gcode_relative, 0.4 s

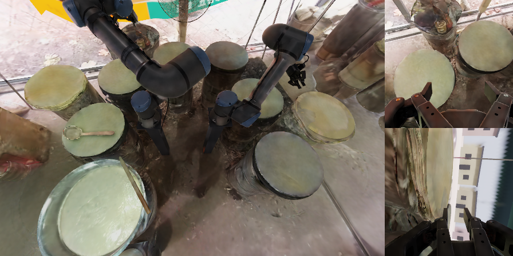R 188 -870 85, -95 -26 -16, -13 -12 98, 29. L 373 307 400, 47 0 -88, 0 -100 0, 88. Camera -513 -4 868, 44 -4 -90, -5 -100 2

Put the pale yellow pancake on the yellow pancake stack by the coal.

T1 G91 G1 X7.4 Y3.5 Z35.2 A0.0 B0.0 C0.0 S28.6
